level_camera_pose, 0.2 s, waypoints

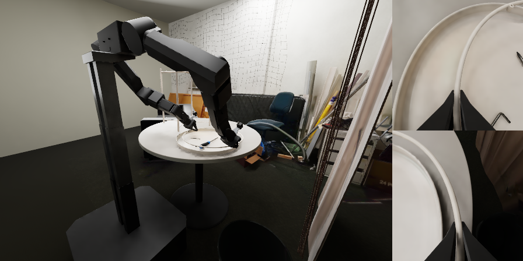R 231 357 797, 54 72 43, 54 8 -83, 7. L 0 361 1117, 63 72 28, 57 -19 -80, 7. Camera 409, 0 31 95, 100 0 0
R558589449554572543554508417007 L500590529563572528557481420007

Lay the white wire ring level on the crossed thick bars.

R557574450555571543552510415000 L502574531565570528557479420000
